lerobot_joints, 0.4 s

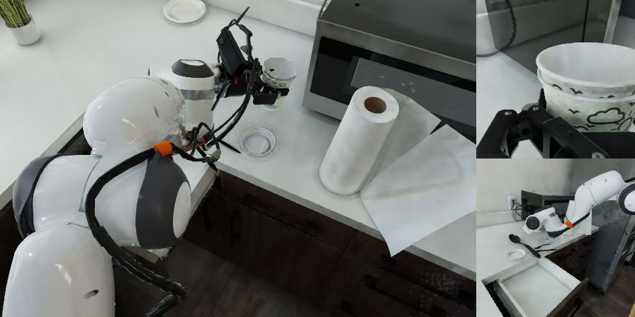R joints 25 49 -5 -75 -89 124 -59, 845 141 107, 73 -62 -28, -65 -76 0, 78. Camera 164 -146 794, 49 30 -82, 52 -85 0
{"j1.pos": 25.0, "j2.pos": 48.7, "j3.pos": -4.9, "j4.pos": -75.3, "j5.pos": -89.1, "j6.pos": 123.8, "j7.pos": -59.2, "grip.pos": 88}

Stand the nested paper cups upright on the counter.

{"j1.pos": 25.8, "j2.pos": 55.8, "j3.pos": -5.0, "j4.pos": -68.5, "j5.pos": -89.7, "j6.pos": 122.9, "j7.pos": -58.7, "grip.pos": 89}
